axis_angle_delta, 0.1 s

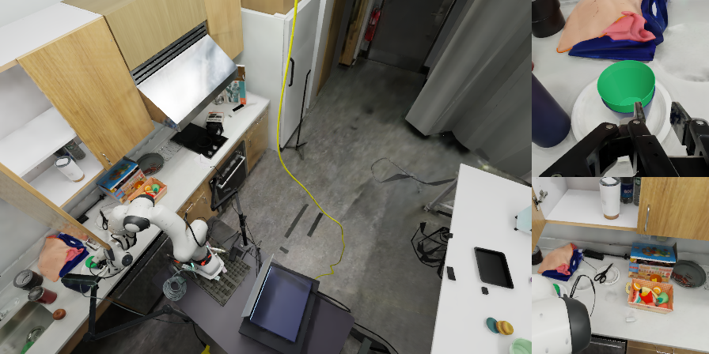R 513 405 140, 77 32 -56, 26 -95 -18, 30. Camera -697 215 1871, 35 -47 -81, -80 -60 0

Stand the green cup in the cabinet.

position: 3.2 0.8 -0.5; rotation: -0.63 -0.34 0.70 0.1; gripper: 3.0
